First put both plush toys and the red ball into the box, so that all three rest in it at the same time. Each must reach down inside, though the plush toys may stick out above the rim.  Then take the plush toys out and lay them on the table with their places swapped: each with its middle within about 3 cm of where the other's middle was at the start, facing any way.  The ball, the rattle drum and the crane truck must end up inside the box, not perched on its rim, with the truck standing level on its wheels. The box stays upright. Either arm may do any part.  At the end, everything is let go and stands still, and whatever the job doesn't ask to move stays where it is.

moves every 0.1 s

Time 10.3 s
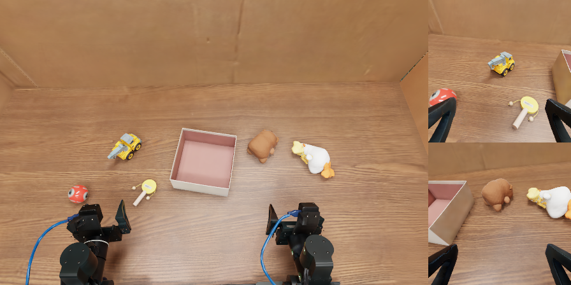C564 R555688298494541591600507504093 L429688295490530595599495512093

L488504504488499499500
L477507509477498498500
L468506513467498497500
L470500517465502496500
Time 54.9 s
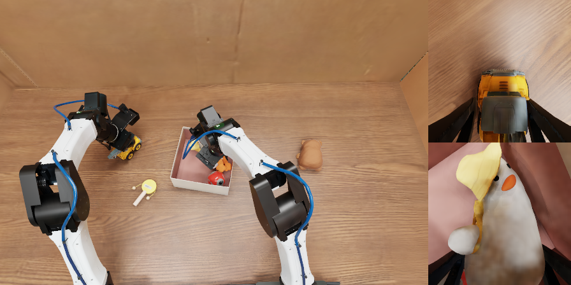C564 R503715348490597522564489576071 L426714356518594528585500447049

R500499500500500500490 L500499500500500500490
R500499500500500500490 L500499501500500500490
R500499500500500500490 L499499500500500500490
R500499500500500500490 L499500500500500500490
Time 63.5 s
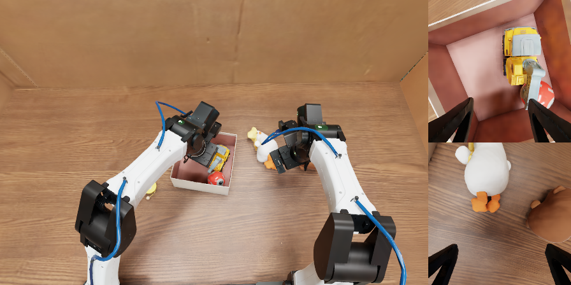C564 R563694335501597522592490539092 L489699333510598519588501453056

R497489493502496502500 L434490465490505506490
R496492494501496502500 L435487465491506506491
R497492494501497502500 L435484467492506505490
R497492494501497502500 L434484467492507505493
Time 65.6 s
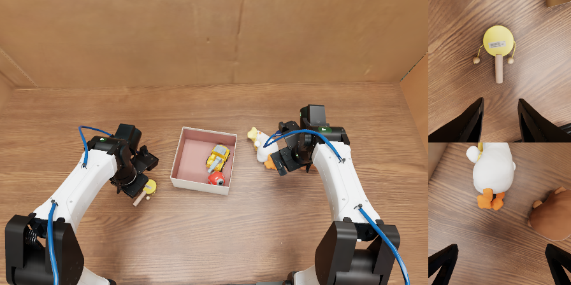C564 R562691333498597523590492542092 L441702308496600495584500446036

L496540498
L495546495497498502500
L495548492495498502500
L495545490494499502500
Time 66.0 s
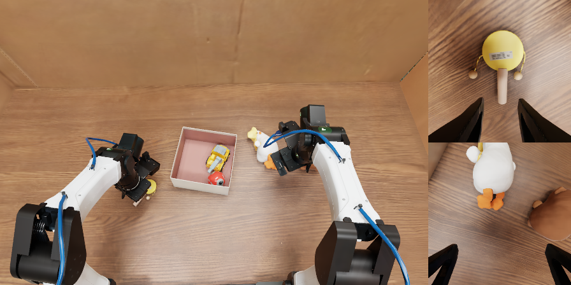C564 R562691333498597523590492542092 L440714308496600497585502447036

L496537491495499502500
L497532492495499501500
L498522493496499501500
L498515493496500501500
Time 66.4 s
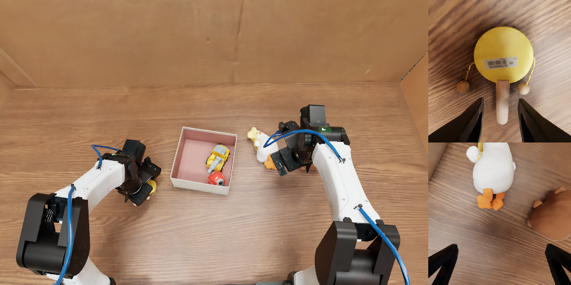C564 R562691333498597523590492542092 L440721307496600496585501448036

L499510494496500501500
L499509496497500501500
L499509496497500501500
L499509496497500501500
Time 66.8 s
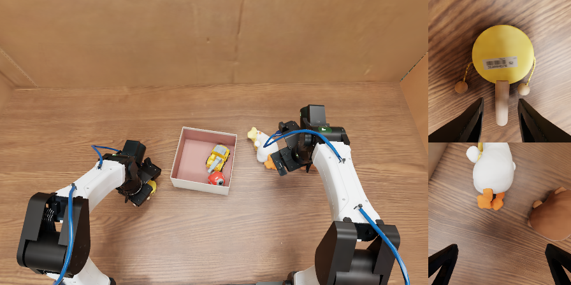C564 R562691333498597523590492542092 L440722307496600495585501448036

L499507496497500501495
L499504497498500501495
L500502499499500500490
L500501499500500500490
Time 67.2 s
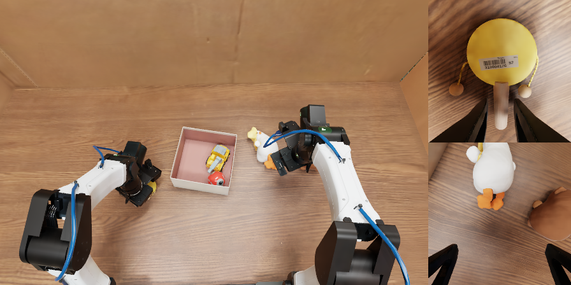C564 R562691333498597523590492542092 L439723306495600493585501448025

L500500499500500500490
L500500500500500500490
L500499501500500500490
L500499501500500500492
